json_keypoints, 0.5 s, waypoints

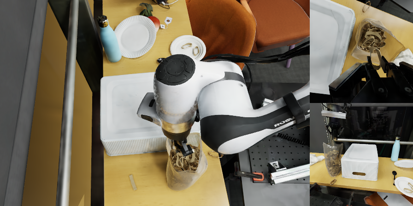R 595 117 281, -8 10 -99, -46 88 12, 27. Camera 640 332 985, 4 -44 -90, -100 -6 -1
{"arm": {"points": [605.1, 105.8, 400.0, 605.9, 96.7, 278.1, 584.3, 138.1, 283.9]}}

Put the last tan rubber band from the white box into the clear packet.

{"arm": {"points": [568.3, 134.2, 351.8, 565.2, 140.1, 231.6, 556.9, 158.6, 234.4]}}
